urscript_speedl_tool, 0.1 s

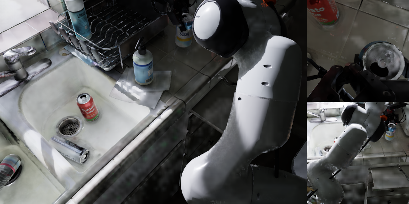R 107 597 856, 41 90 -17, -37 -1 -93, 63. Camera 711, -2 78 63, 100 3 0

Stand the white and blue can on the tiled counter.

speedl(in_tool([-0.047, -0.044, 0.033, -0.01, 0.04, 0.06]), a=5)
rq_move(73)
